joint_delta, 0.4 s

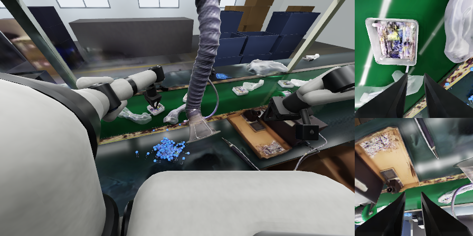R joints 60 97 103 -120 24 -73 -99, 353 -296 226, 29 -1 -96, 2 100 0, 26. L joints -58 21 -50 -65 -9 73 -69, 596 200 78, 0 1 -100, -71 -70 0, 27. Torso joints 543. Base. Camera 63 60 529, 69 -1 -72, 0 -100 1

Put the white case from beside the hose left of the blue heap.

R500500500500500500500499 L500500500500500500500499 B517504484
